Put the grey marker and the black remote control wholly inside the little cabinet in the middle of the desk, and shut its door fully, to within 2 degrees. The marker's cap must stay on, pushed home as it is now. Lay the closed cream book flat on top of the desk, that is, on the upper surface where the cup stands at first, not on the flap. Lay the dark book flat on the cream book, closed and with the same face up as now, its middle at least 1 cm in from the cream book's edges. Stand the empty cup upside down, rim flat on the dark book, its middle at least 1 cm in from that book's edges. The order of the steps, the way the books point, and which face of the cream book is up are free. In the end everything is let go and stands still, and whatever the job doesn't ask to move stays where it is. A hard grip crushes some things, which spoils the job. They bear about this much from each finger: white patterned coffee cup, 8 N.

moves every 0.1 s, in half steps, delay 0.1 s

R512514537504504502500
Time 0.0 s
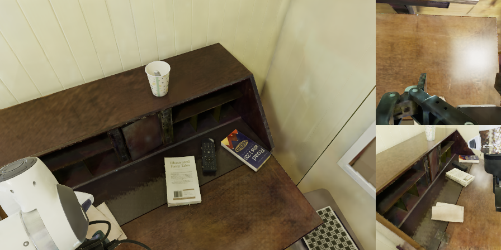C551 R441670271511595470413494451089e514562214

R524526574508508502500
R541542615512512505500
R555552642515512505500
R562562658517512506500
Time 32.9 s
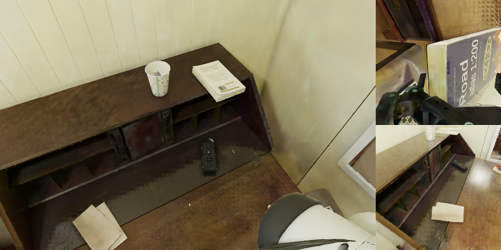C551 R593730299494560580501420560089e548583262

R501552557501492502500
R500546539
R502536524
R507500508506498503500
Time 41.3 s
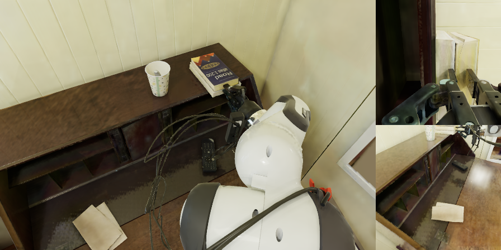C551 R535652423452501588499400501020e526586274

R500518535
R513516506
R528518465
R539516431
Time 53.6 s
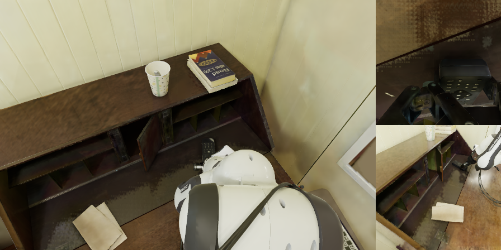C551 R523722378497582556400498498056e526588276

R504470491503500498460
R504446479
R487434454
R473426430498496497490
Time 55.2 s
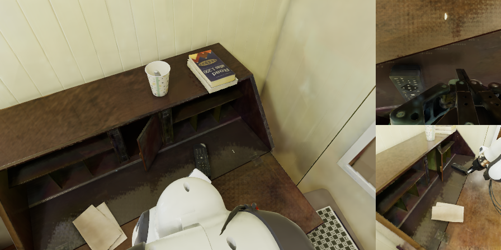C551 R498711349496582558400502491000e509574258

R495508496
R494508497
R494508497
R528504521497498502540
R562498547497498502540
R594496570497502502540
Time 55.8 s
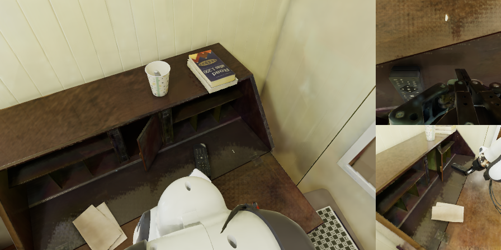C551 R499711351495582557401502489012e511574259

R611496583497506502540
R594506582498506504540
R569516578497504506540
R532530563497502506536
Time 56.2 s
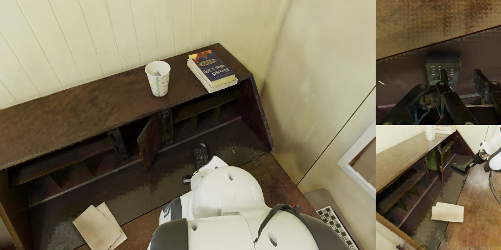C551 R516710362497582557400503491049e519576262

R508542549497502506527
R492552537497502506517
R484558528499500505508
R487554521
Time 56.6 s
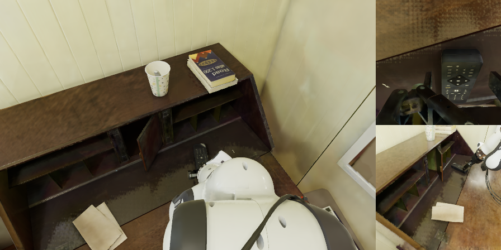C551 R518717367496583555400502491076e522581268

R490548519
R493530516
R495516512
R497502511
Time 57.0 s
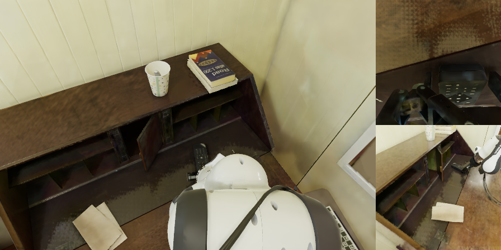C551 R518723368495583555400500491076e523585273

R496496509
R497494506
R497496506
R498496504
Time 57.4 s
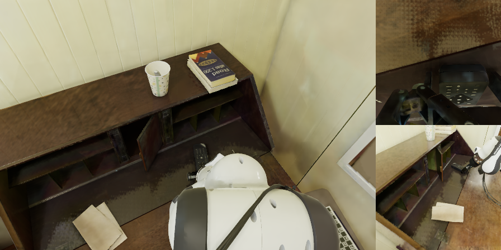C551 R518723369495583556400501491076e523586274

hold
hold
hold
hold
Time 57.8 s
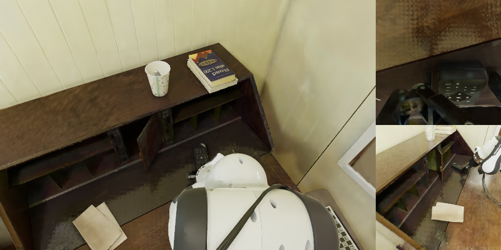C551 R517722370495583556400500491076e523586274

hold
hold
hold
R500496507501502502460
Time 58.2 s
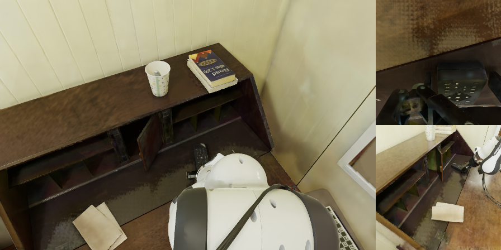C551 R517722370495583556400500491076e523586274

R499492514501502502460
R499492514501502502460
R499494510501502502460
R500498504500500500460
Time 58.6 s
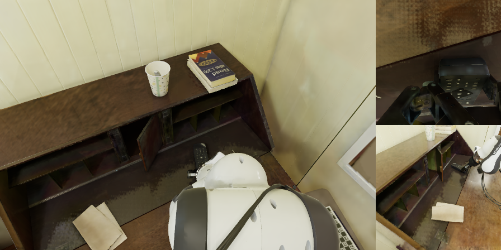C551 R517721371495582557400499492056e523586274

R499500503500500500460
R499498503500500500460
hold
R500478496
R499456491
R484448465499498498490
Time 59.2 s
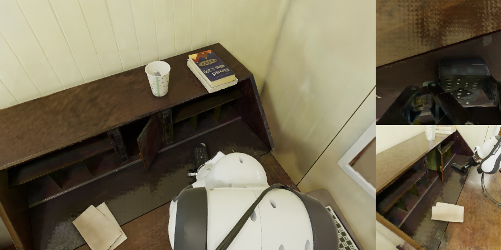C551 R517721372495582557400499492056e522585273

R468442437496494498490
R444450396493490495490
R425460368490486494490
R409470347492484493490
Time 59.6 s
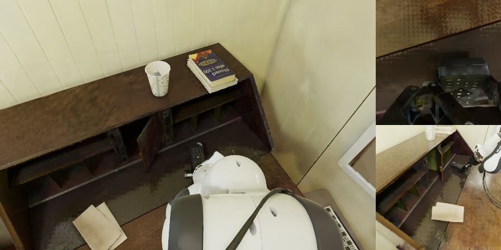C551 R510716365493582556401500488056e519581268

R404476338492482491490
R399480339494478490490
R398482344496474489490
R395482360497472488490
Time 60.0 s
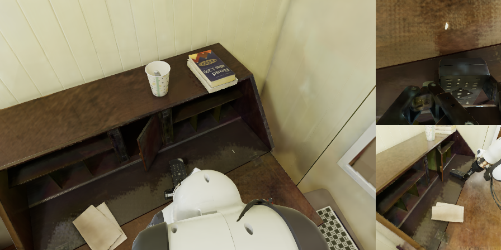C551 R491716344488585552403500477056e511575260

R394482374498472489490
R392480398501472490490
R391480420502472492490
R399478454502474492490
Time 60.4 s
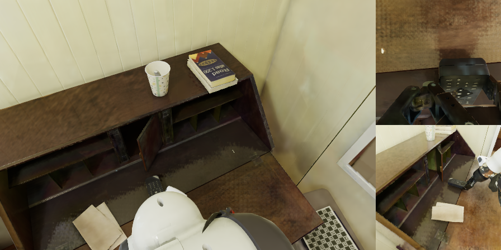C551 R472716328483586548407502464056e502573254

R406478481501478495490
R422478517501486497490
R431478545497492499490
R453482571498500501490
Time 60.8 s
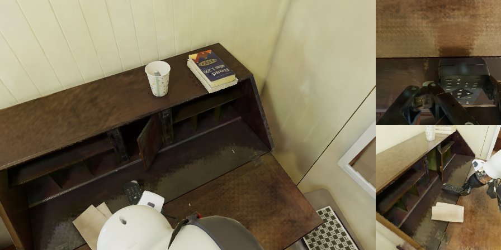C551 R457714327479585548410502456056e498572251

R470488587497506502490
R500496592497510502490
R522502594496514500490
R545506573497510499490
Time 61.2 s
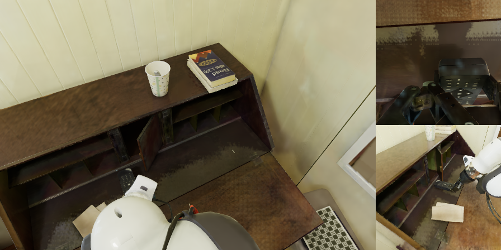C551 R453711340479585548408499461056e497574253

R559506554496506498490
R572506521
R578504494
R589502478
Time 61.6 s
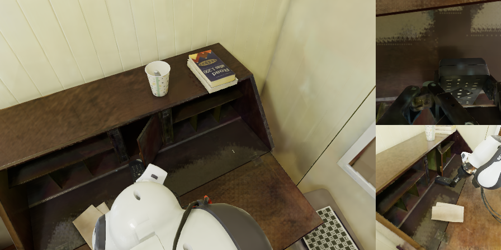C551 R462712347481585548407499464056e501575257

R600500469
R610492475
R613486480
R609482492
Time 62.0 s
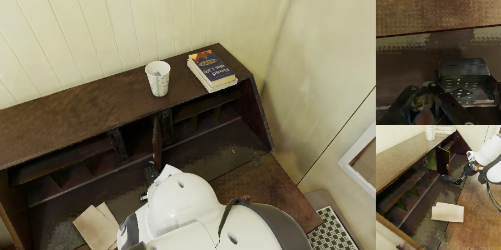C551 R477714347480586547407499463056e511575259

R601480499
R587482510
R576484516
R560488523
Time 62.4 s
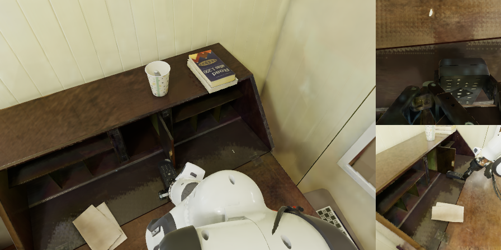C551 R492713349480586548407499463056e521574259

R547492533
R532496535
R520498535
R480502537
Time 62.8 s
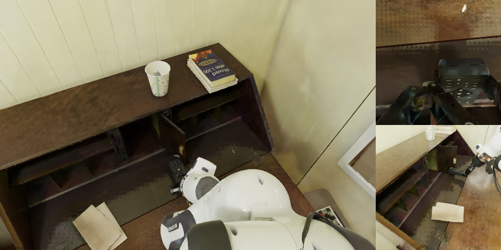C551 R499712354481585548407500463056e526575260

R444504539
R401504544498504501490
R377504546498508501490
R371502545500510500490
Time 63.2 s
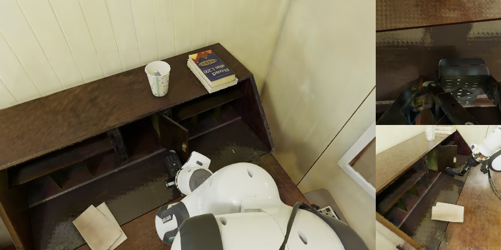C551 R488712360480585549407499464056e520577263

R377500544500510500490
R425502530499508498490
R468502521499506498490
R503504512499506498490
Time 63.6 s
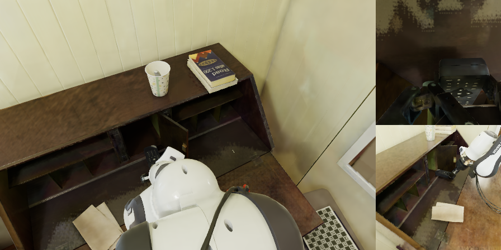C551 R471712364480584550406499466056e508579265

R520504507498506497490
R518502503
R507500500
hold
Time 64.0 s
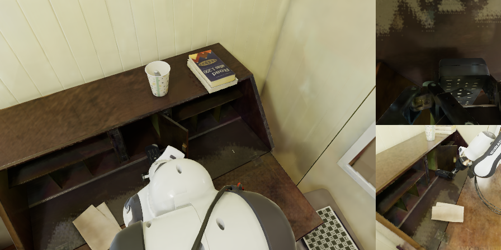C551 R473712365482584551405499468056e506579266

hold
hold
R504498500
R506498499
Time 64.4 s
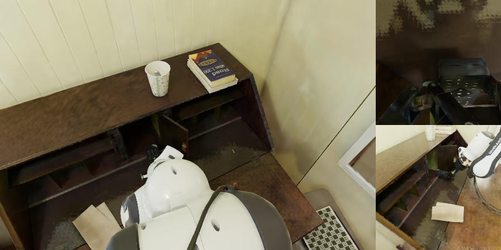C551 R472712365483585550405499469056e505579265

R506498499
R503498498
hold
hold
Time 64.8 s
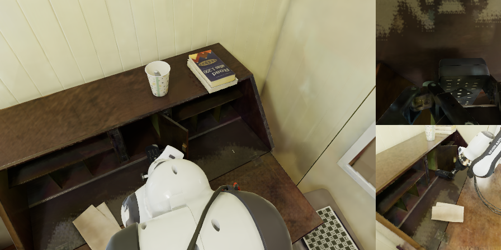C551 R473713365483585550405500468056e505579265

hold
R484498528501500502490
R468498556504500502490
R445504597506500503490
R427516626510500506490
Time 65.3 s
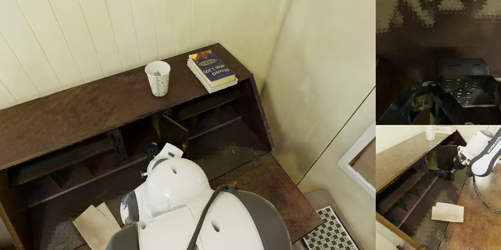C551 R471710370482584551405500468056e504581267

R420530641512500505490
R422544647512500505490
R434552638512500505490
R445556629512502505490
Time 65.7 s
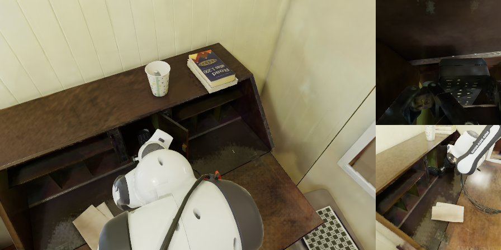C551 R460711388480581555406499467056e499589274

R462554601509502504490
R472550579508502502490
R482538552505502501514
R487526533504502502513
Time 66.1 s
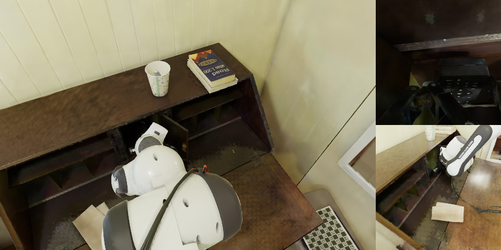C551 R456716399479579558406500467056e496598281

R490520519503502501513
R494516513501502502507
R505520481
R516522452
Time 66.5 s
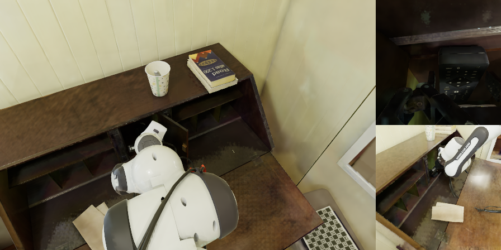C551 R455716401479578559406500467069e496600282

R539526403498500501500
R559522364497498499500
R561512358496496500500
R553500368493492500500
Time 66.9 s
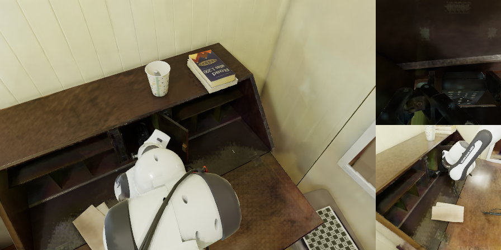C551 R461721390480579558405500468069e498598281

R530488408496492500460
R513482444498494501460
R492484482504494502460
R478488506509494504469
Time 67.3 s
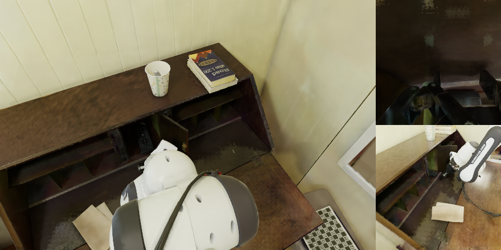C551 R465720381480580556406500467046e501593278

R468490528512494505479
R461492548515496505489
R456496567516496507500
R454500580516496507500
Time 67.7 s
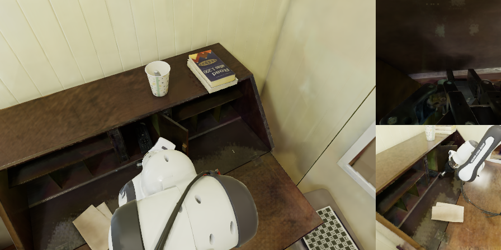C551 R462717386478577559406500466025e500594279

R455506586516498507500
R456512588516498507500
R455516589516498507500
R456518591516498507500
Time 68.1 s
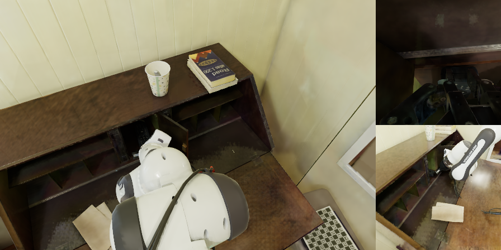C551 R457716397476573564406499466025e499600283

R461518580515498505500
R466518568512498505500
R476518546509498504500
R484516528506498503500
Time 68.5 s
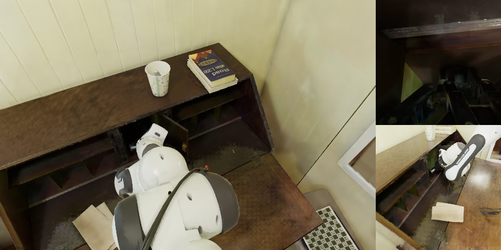C551 R453716407474569567406499466025e497607286

R490516515
R491514508
R491512505
R492510502
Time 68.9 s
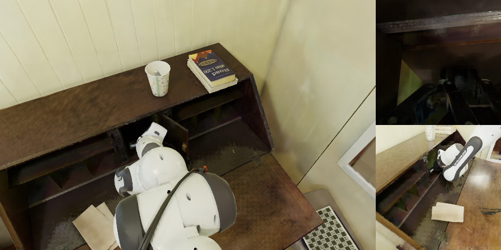C551 R452717408474569568406499466025e497609287

R492510502
R494506501
R497504502
hold
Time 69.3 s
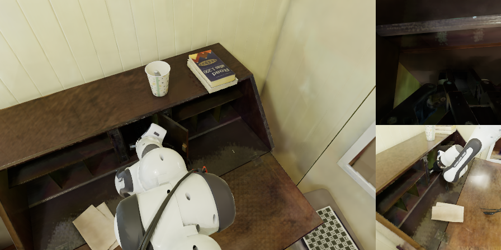C551 R451719409474568568407500464025e497610288

hold
R500496500
R502496499
R502496499
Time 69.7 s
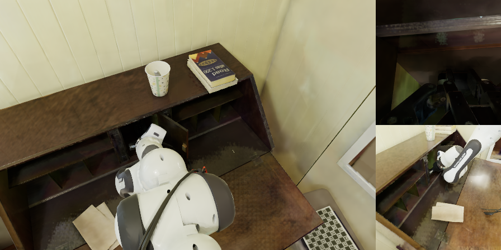C551 R451718409473567569407499464025e497611288

R503498498
R502498496
hold
hold
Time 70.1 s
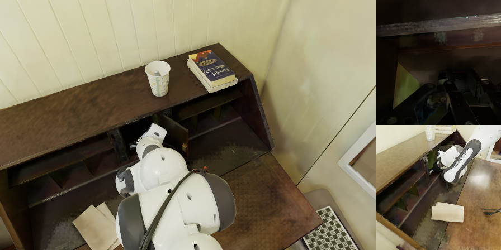C551 R451718409473567569406499465025e497610288

R500498496
R515492461494500497500
R530486425490500494500
R545476383484500493500
R558462353482500492500
R566436351482486478500
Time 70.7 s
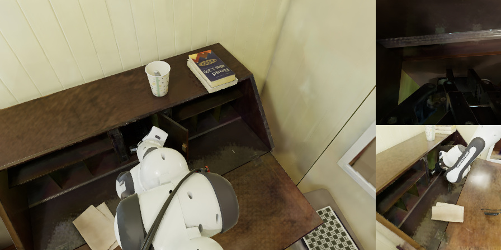C551 R454718400474571566407499465025e499603284

R569414356484472465500
R572388377489450446500
R579370394495436431500
R582352418501424418527
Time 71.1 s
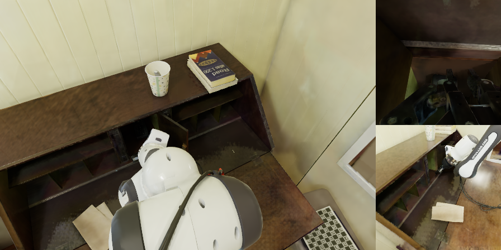C551 R460705386476577559417515447025e503587272

R580342435507418408527
R571334454512412398525
R561330469517408393515
R548330491521408386506
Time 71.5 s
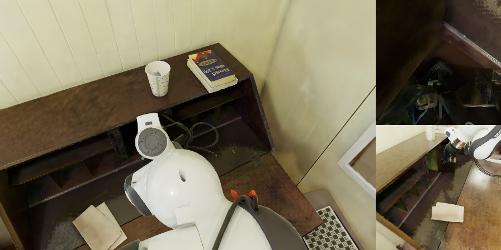C551 R469681381489582557463550422053e508573255

R542330508525410379500
R532334535531414373500
R523338556534420371500
R509346576536426370500
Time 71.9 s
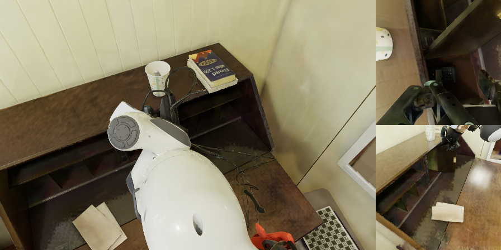C551 R474657383509571569536563431052e510567244

R500354588538432371500
R492368593537440377500
R486380596536448382500
R482402592532458396500
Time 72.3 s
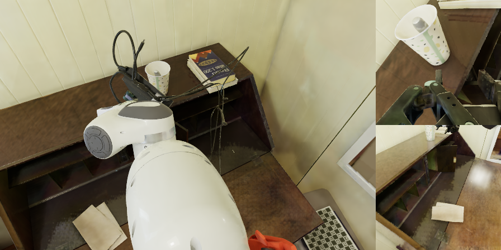C551 R474636394519545587587533464052e509567243

R479420586528466409500
R482450564518480439500
R487472545509490464500
R491484528505498481500
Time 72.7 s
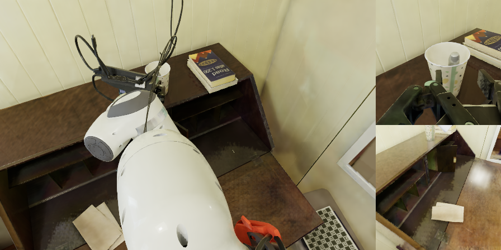C551 R472628402518528594598503480052e507568246

R495488519503500489500
R496490514503502494500
R497490511501502495500
R496494509
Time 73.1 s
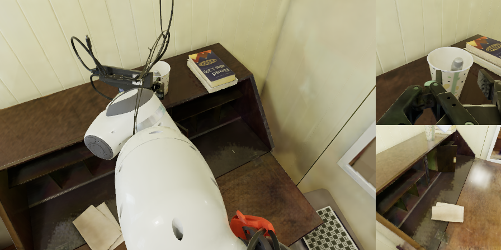C551 R472627404519526595598500480052e506569247

R497498506
R500502504
hold
hold
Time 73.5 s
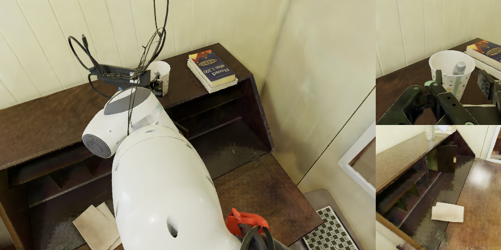C551 R471626405519525595598498480052e505569248

hold
hold
hold
hold
